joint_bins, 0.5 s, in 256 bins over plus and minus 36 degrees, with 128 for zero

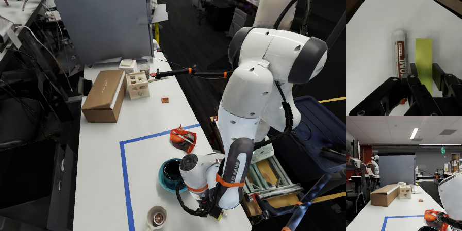R joints 17 16 19 -151 44 155 41, 269 262 45, -30 27 -92, 74 68 -5, 25. Camera 469 434 899, -11 -66 -74, -99 17 0

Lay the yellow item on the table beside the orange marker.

127 138 129 132 131 134 122 0
